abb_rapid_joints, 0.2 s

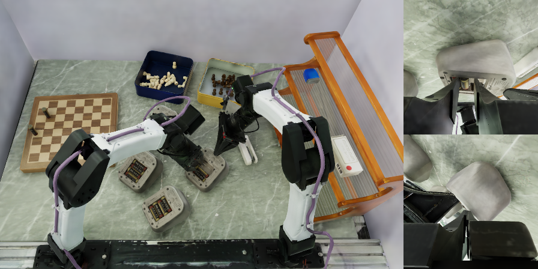R joints 16 115 86 -60 -35 15, 302 -106 85, -14 55 -82, -2 -83 -55, 0. L joints -47 113 81 -41 4 -92, 264 -43 55, 14 -27 -95, 68 -67 29, 22. Camera -171 -6 968, 51 -5 -86, -2 -100 5
T_ROB_R: MoveAbsJ [16.2,114.7,86.2,-60.0,-34.6,15.3], vmax, fine, tool0;
T_ROB_R: g_MoveTo 0.0;
T_ROB_L: MoveAbsJ [-47.3,113.1,81.5,-41.4,4.3,-91.6], vmax, fine, tool0;
T_ROB_L: g_MoveTo 22.2;

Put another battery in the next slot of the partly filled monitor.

T_ROB_R: MoveAbsJ [16.0,116.7,85.1,-57.6,-29.2,14.7], vmax, fine, tool0;
T_ROB_L: MoveAbsJ [-47.4,107.4,81.5,-41.5,6.3,-91.8], vmax, fine, tool0;
T_ROB_L: g_MoveTo 28.6;
